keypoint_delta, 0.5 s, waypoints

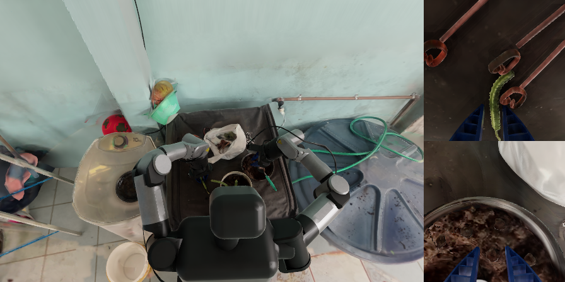R 206 1150 573, -46 88 8, 17 0 99, 26. L -66 1188 483, 6 97 -22, 91 3 40, 18. Camera 1205, -1 85 52, 100 1 0

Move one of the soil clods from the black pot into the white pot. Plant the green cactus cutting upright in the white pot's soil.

R499501500499499504497499495 L502507498495500497503500501
